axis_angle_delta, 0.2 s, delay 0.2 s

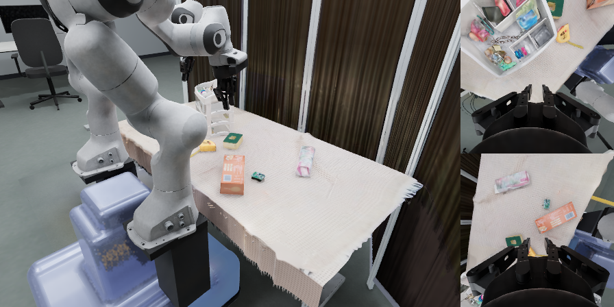R 349 -121 284, 16 -4 -99, -95 -29 -14, 33. L 442 293 288, -19 7 -98, -84 -53 12, 25. Camera -357 -892 650, 59 64 -49, 73 -68 0

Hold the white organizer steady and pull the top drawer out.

right position: 1.3 11.7 -3.7; rotation: -0.38 -0.34 0.86 15.6; gripper: 3.4
left position: 10.1 2.9 -2.5; rotation: 0.37 0.19 0.91 26.9; gripper: 2.5
